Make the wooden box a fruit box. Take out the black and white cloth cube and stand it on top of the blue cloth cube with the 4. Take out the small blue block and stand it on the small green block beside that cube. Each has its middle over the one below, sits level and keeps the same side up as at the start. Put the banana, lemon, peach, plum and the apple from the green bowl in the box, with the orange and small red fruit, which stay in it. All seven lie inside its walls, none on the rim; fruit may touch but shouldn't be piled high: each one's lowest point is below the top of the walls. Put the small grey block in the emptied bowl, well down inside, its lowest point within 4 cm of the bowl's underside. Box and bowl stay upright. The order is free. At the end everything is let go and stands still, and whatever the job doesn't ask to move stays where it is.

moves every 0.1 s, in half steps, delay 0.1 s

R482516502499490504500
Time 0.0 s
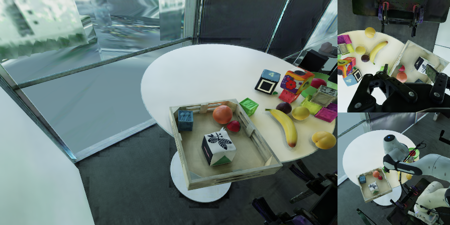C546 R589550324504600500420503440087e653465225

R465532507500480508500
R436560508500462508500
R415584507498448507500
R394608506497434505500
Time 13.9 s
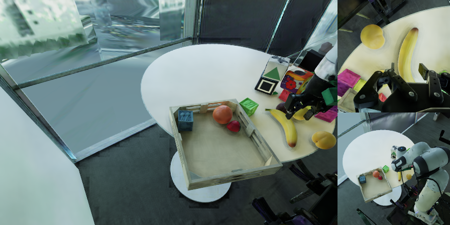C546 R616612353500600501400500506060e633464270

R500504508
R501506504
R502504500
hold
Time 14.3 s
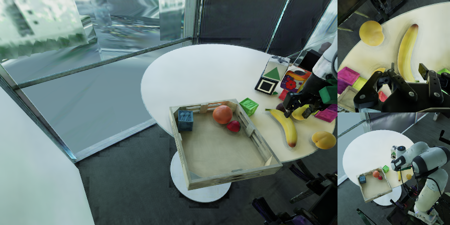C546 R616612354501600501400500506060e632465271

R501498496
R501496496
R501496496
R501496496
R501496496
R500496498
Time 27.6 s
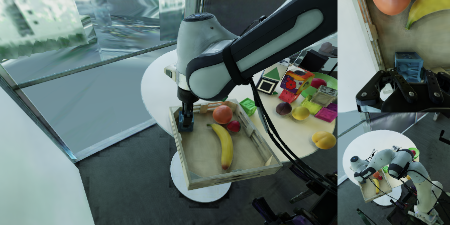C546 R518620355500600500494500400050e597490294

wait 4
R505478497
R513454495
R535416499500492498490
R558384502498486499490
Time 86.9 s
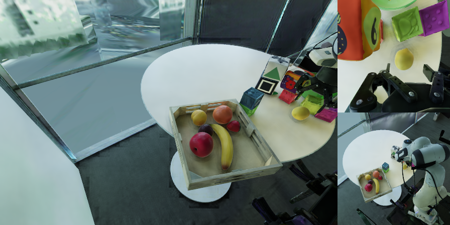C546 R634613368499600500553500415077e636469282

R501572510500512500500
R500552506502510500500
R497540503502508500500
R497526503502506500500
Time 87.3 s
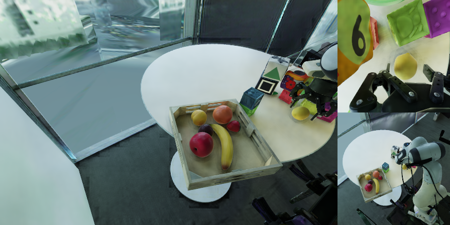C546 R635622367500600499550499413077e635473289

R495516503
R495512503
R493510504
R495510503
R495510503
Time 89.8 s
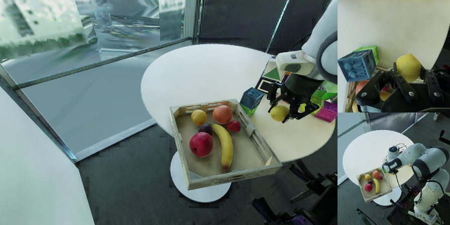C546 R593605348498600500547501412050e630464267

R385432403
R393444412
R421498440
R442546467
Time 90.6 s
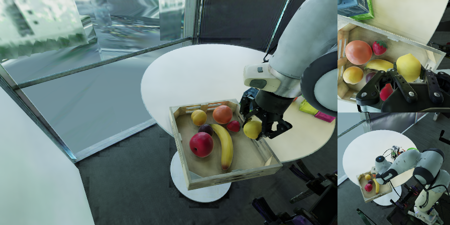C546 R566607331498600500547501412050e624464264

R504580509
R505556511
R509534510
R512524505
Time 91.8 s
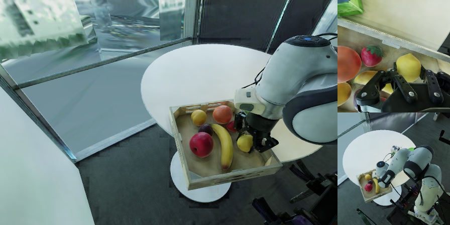C546 R567623331499600499547500412050e617470277

R501498498502498500514
R501498498500498500509
R503498497
R503498497
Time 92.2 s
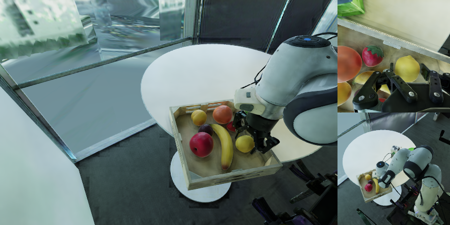C546 R567623331500600500548500412064e617470277

R503498497
R503498497
R503498497
R502496500
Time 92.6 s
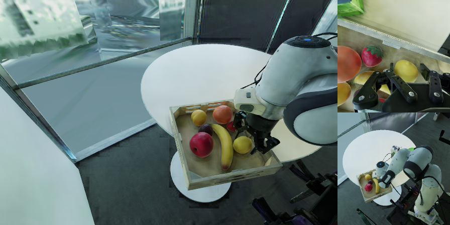C546 R567623331500600500548500412064e617470277

R502496500
R502496500
R502496500
hold
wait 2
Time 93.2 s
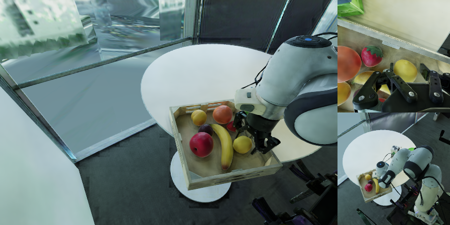C546 R567623331500600500548500412064e617470277

hold
hold
hold
hold
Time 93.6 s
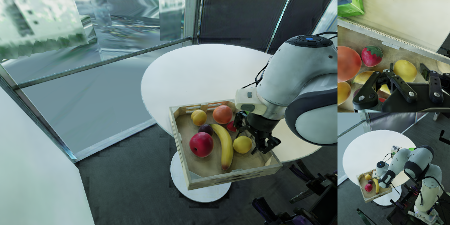C546 R568623331500600500548500412064e618469277

hold
R501480496
R504458491
R506416490
R507380488
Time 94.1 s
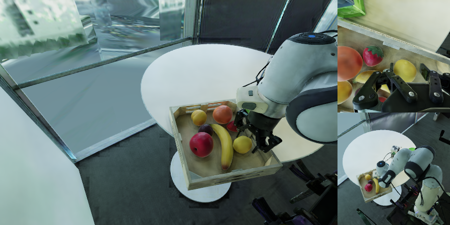C546 R568621331499600500548500412064e619468274

R507354488500500498523
R507340488500500500523
R500362492500500500521
R494388500500500500512
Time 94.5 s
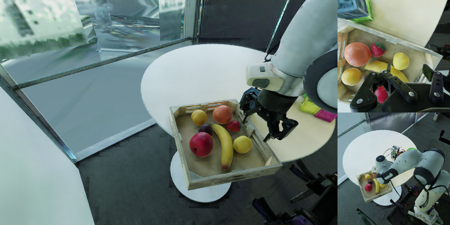C546 R568601331500600500548500412080e626463261

R490434501
R490470501
R489492499
R489502499
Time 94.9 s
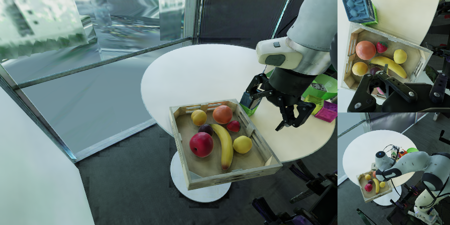C546 R569590331499600502548502412087e632461251

R488502501
R488502501
R488500503
R488502503
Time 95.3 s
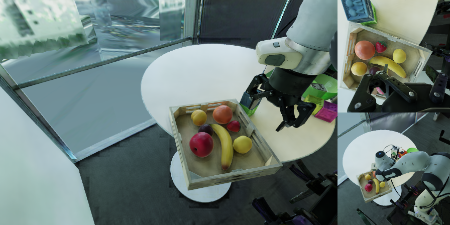C546 R569590330500600501548501412087e631461252

R493502504
R497504503
hold
hold
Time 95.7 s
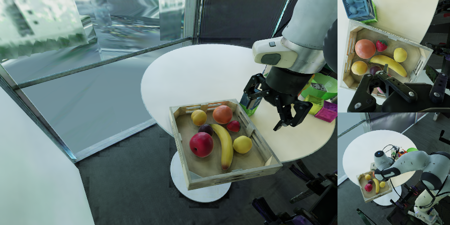C546 R567590331500600500548500412087e631462253

hold
hold
hold
hold
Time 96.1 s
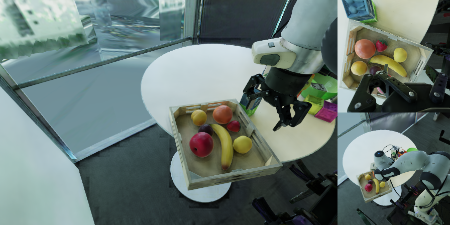C546 R567591331500600499548500412087e630462253

hold
hold
hold
hold
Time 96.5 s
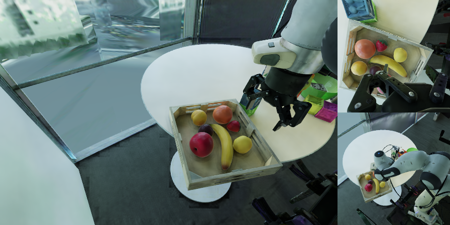C546 R567591331500600499548500412087e630462253

hold
hold
hold
hold
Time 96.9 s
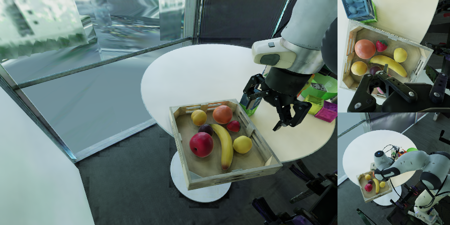C546 R567591331500600499548500412087e630462254

done
